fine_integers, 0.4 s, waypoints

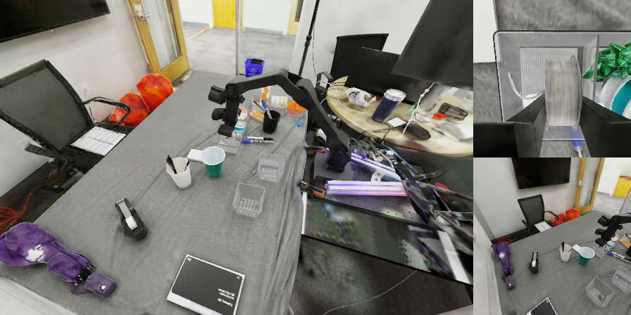R 490 -47 78, 14 1 -99, 5 -100 0, 25. Camera 243 611 667, 20 -64 -74, -95 -30 0
48975,-4704,7799,-31308,-832,-2164,2465

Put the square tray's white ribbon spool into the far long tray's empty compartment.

48984,-4706,7057,-31305,-846,-2150,3880
